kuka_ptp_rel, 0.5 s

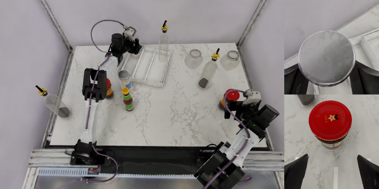R joints -48 44 22 -16 -43 -28, 230 -400 110, 89 4 -46, 4 -100 0, 84. L joints -12 149 121 12 23 7, 678 101 97, 78 -56 -26, -59 -81 0, 59. Camera -174 0 949, 49 6 -87, 2 -100 -5

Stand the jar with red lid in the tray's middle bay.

R: GRIP(84.5)
L: PTP_REL {A1 0.10, A2 -1.10, A3 0.90, A4 -2.04, A5 0.08, A6 0.28}
L: GRIP(76.5)
